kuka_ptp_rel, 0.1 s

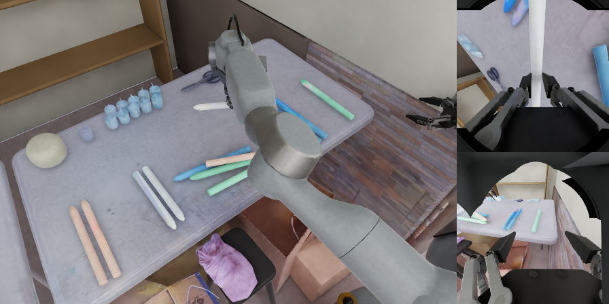R joints -98 64 72 134 38 -33 -27, 416 -336 145, 93 25 -27, 26 -97 -2, 98. L joints -39 -81 87 -34 -27 -12 64, 764 92 102, 29 -19 -94, -81 47 -35, 23. Camera 125 513 834, 52 -33 -79, -54 -84 -1

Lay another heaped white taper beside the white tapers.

L: PTP_REL {A1 -1.21, A2 0.72, A3 2.32, A4 -0.92, A5 -4.31, A6 1.61, A7 -1.38}
L: GRIP(0.0)
